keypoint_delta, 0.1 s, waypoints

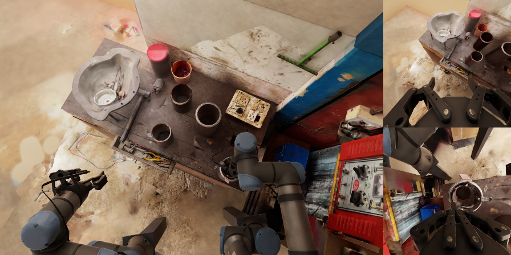R 237 1036 75, 15 96 -24, -85 25 47, 0. L -379 825 33, -5 88 48, 99 -3 15, 87. Camera 1248, 0 97 26, 100 0 0

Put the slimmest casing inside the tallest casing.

R495474506503500499495502504 L505506505501500499501500499
